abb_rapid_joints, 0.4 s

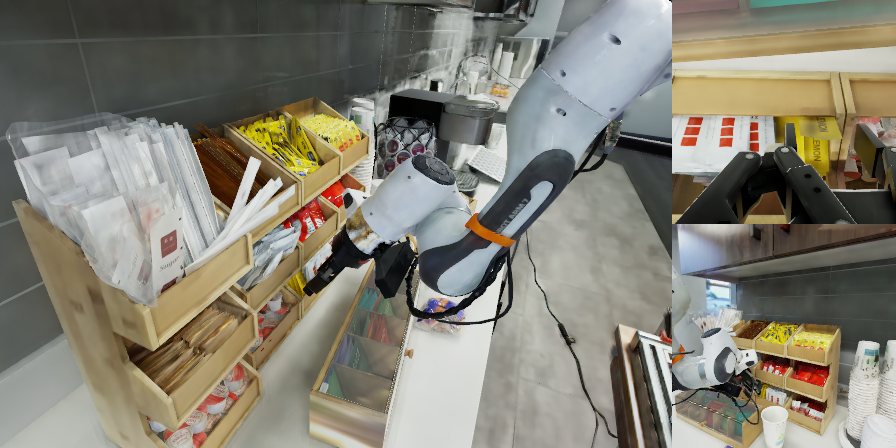R joints 15 30 -10 -121 -24 186 27, 697 105 87, 57 3 -82, -7 100 -1, 48. Camera 376 625 559, 42 -77 -48, -87 -50 5
MoveAbsJ [15.2,29.8,-10.2,-121.3,-23.9,186.5,27.4], vmax, fine, tool0;
g_MoveTo 47.8;

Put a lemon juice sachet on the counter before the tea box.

MoveAbsJ [14.6,32.8,-9.8,-118.5,-23.5,186.8,27.8], vmax, fine, tool0;
g_MoveTo 48.4;
